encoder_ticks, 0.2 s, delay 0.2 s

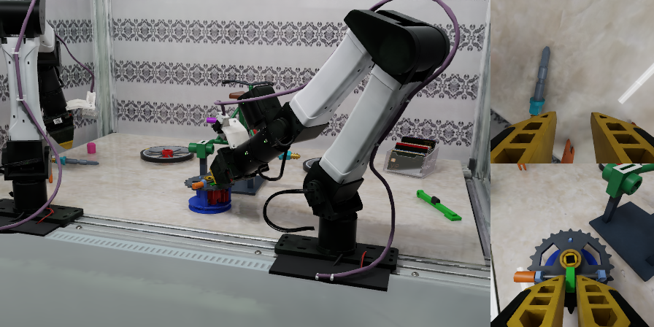R joints 61 60 13 13 -2 0, 148 -43 75, 40 73 -56, 88 -48 0, 8. L joints 27 90 60 -49 13 83, 288 414 80, 26 -10 -96, -81 -57 -16, 30. Camera -865 -412 398, 92 29 -27, 30 -95 1
2739,2733,2197,2198,2029,2048,8,2358,3070,2731,1492,2200,2990,30

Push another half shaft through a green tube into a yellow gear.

2748,2738,2183,2217,2037,2053,0,2394,3346,3068,1316,2117,3165,30
